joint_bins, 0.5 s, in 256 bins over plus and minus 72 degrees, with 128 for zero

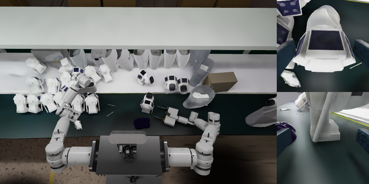R joints -47 57 -5 -46 19 -60 35, 436 -210 44, 35 93 -9, 94 -35 0, 93. L joints -143 -78 130 -76 -39 109 -44, 544 386 164, 6 0 -100, 14 -99 1, 80. Camera -108 -45 1406, 48 0 -88, 1 -100 0

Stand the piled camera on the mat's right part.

128 128 128 128 128 128 128 254 128 128 128 128 127 127 132 104
